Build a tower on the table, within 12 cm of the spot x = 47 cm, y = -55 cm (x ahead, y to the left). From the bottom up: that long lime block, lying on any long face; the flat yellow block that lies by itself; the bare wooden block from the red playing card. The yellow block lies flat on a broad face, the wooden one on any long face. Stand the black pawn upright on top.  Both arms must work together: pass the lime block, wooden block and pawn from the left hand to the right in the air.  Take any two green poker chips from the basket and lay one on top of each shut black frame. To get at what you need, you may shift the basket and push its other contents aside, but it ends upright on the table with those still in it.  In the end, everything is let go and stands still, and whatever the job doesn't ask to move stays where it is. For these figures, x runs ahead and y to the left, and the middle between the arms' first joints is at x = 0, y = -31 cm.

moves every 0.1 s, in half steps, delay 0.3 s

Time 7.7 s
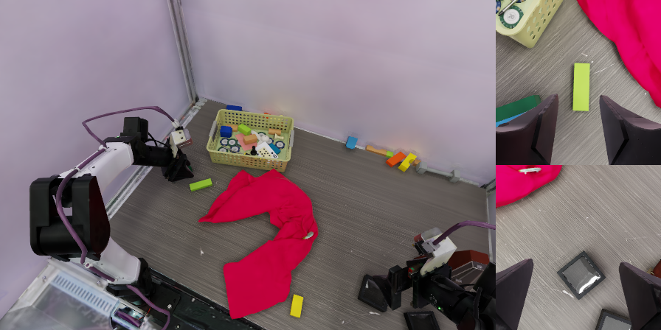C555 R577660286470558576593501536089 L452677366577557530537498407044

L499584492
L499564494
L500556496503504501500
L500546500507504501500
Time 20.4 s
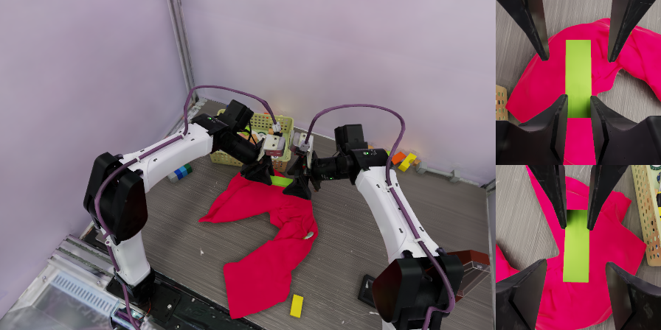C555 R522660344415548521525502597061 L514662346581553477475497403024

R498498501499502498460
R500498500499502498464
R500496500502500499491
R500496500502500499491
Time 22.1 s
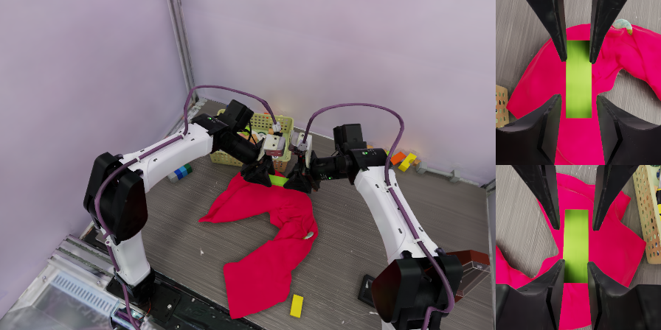C555 R521661344416549522527503596024 L514662346581553477475497403037

R591496488510540502490 L463474574501478502500
R572478500516534502490 L473494556497482503500
R570478510522538501490 L478512563494478507500
R569490513522540501490 L479522571491474509500
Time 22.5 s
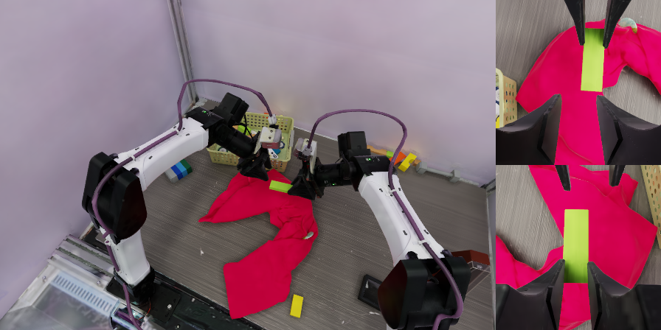C555 R528667339418551526535510593024 L511656352583553483480500402037

R565506504515538500490 L483518569493474508500
R576502508515542500490 L479516586496468506500
R582496516519544498490 L480514592498466505500
R576498508517542499490 L484510591499466503500
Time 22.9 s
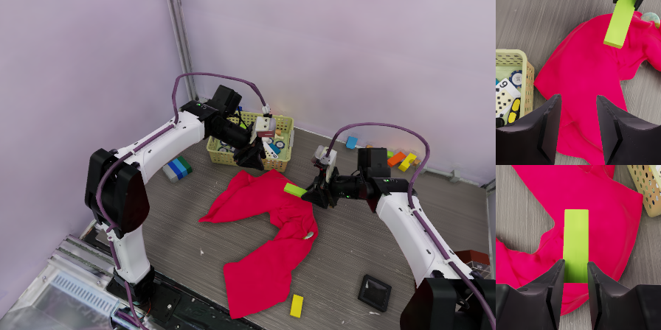C555 R538670337424550542552508585024 L507659362583556491491498400037

R579498506517542499490 L481512600499464503500
R581498510519544498490 L480512603497462503500
R578500507519542498490 L481510600499464503500
R581502505519544498490 L480512603500464504500
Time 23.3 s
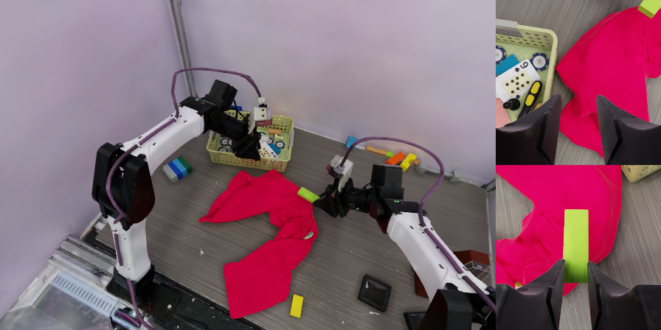C555 R547674336432549554565507575024 L505661372582557501504497400037

R586500505519546498490 L477514605500462504500
R581498505519544498490 L479510599500464504500
R588498505518548496490 L477512600500462504500
R592500505520550495490 L473514602500462504500
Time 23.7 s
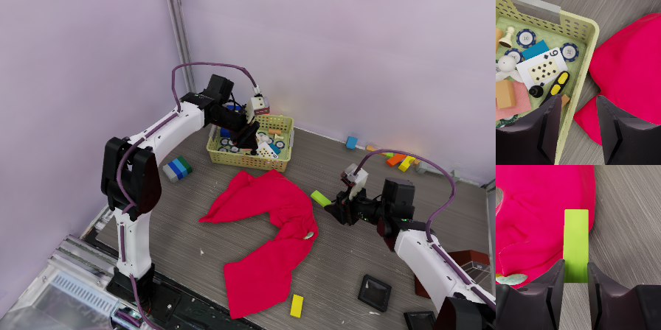C555 R557679335443549567578506562024 L503664385579559513519497402037

R580494503520544495490 L478510589499466503500
R587500503520546495490 L476512592499466503500
R591502503520548495490 L474514593499464503500
R572492505518538496490 L480508573499472503500
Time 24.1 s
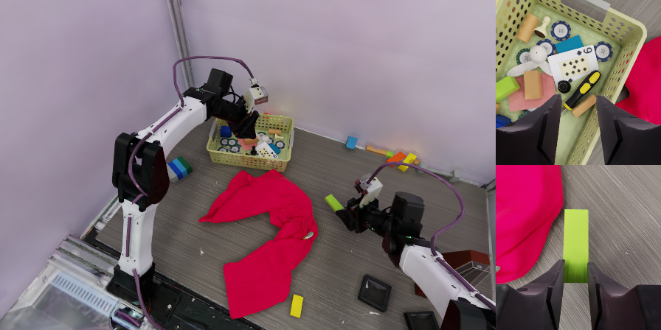C555 R567685333458548577589506545024 L501666398575561525533498406037

R565506504517534494490 L478520563497476503500
R555518506517528494490 L478528554497480503500
R543540503514522496490 L481546546495490504500
R538558501509518496490 L481564535494496507500
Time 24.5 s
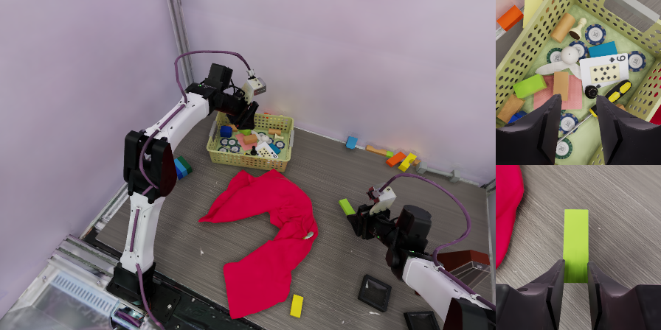C555 R576688333473545585596504528024 L500668410570562535545499411037

R529540502507514497490 L482552523496500506500
R523520503511510495490 L483550512496504506500
R520504506513508494490 L487540510500508504500
R520502504511508495490 L491538509502510504500
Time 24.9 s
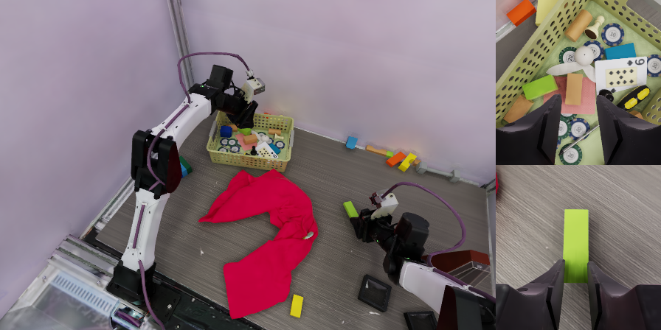C555 R579697332478546586597504523024 L498676414568564535547497412037

R517510499507508497490 L491540509499512503500
R516512497505508498490 L492536506498512501500
R515510495505506498490 L494530505500510500500
R515508495505506498490 L495522502500510500500
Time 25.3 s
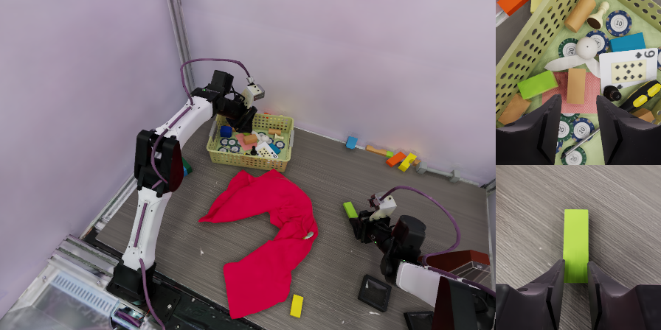C555 R579698333479543588597503522024 L498682414567567532544498410037

R515508495505506498490 L496518502499510498500
R515506495505506498490 L496522502499510498500
R515506495505506498490 L496524502497508499500
R515506493504506498490 L495518502497508499500
